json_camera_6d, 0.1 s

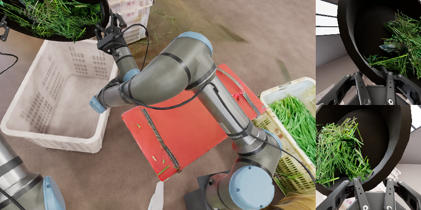R -227 -378 825, -42 -91 7, 84 -41 -36, 63. L -621 -366 760, 35 -92 18, 71 39 59, 61. Camera 857, 12 -49 -86
{"right": {"position": [-0.227, -0.378, 0.825], "rotation": [-0.354, 0.094, -0.930, 0.836, -0.414, -0.360], "gripper": 0.063}, "left": {"position": [-0.621, -0.366, 0.760], "rotation": [0.612, 0.081, -0.787, 0.708, 0.387, 0.591], "gripper": 0.061}}

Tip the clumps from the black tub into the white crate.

{"right": {"position": [-0.226, -0.386, 0.811], "rotation": [-0.350, 0.221, -0.910, 0.845, -0.345, -0.409], "gripper": 0.022}, "left": {"position": [-0.620, -0.375, 0.745], "rotation": [0.607, 0.202, -0.769, 0.704, 0.312, 0.638], "gripper": 0.021}}
